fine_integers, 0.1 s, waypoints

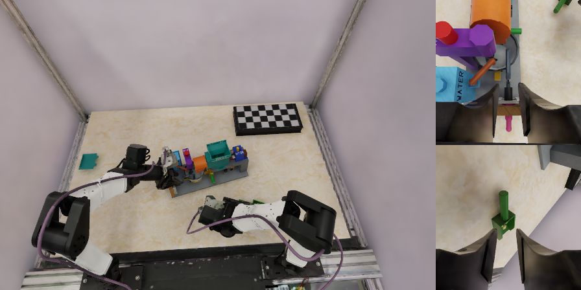R 206 -169 54, 66 -26 -71, 65 -26 71, 32. L 324 87 104, 20 -85 -49, -97 -23 1, 32. Camera -131 -43 983, 56 -3 -83, -6 -100 0
20647,-16869,5400,20147,13611,5673,3206,32429,8657,10436,17913,-14012,10345,3242

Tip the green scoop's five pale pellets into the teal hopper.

21623,-17074,4090,20087,13634,5669,3226,32324,8640,10358,17919,-14014,10348,3258
